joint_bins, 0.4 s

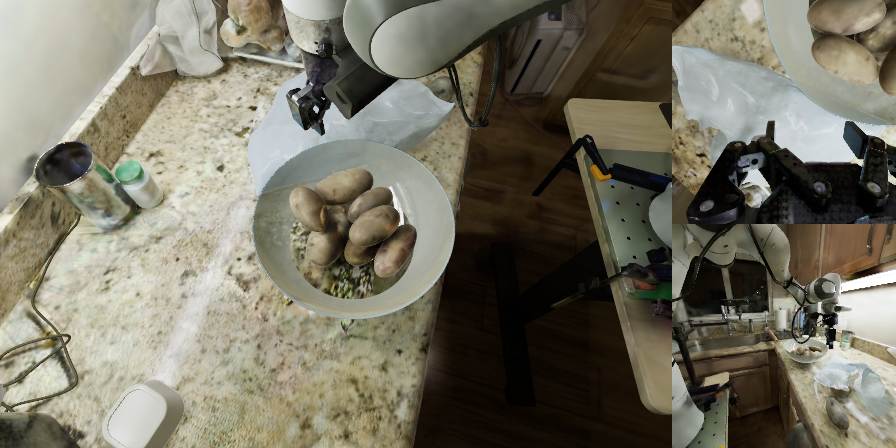R joints 18 25 -24 -99 1 120 41, 643 -61 145, -6 -17 -98, 71 69 -16, 76. Camera 615 361 585, 4 -46 -89, -100 -7 -1

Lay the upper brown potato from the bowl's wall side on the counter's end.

139 143 133 154 129 109 158 221
